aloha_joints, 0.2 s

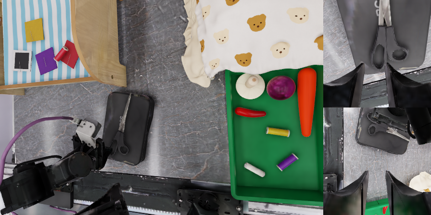R joints 66 53 70 -67 -1 -37, 100 -118 263, 23 60 -76, 92 12 37, 30. L joints -64 93 67 -47 -18 -46, 167 18 97, 38 -13 -91, -28 -96 2, 34. Camera 301 -349 675, -1 29 -96, 1 -96 -29
[-1.125, 1.629, 1.167, -0.812, -0.307, -0.795, 0.39, 1.154, 0.923, 1.221, -1.172, -0.021, -0.645, 0.34]

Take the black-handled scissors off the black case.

[-1.129, 1.634, 1.162, -0.825, -0.329, -0.800, 0.41, 1.154, 0.923, 1.221, -1.172, -0.021, -0.645, 0.34]
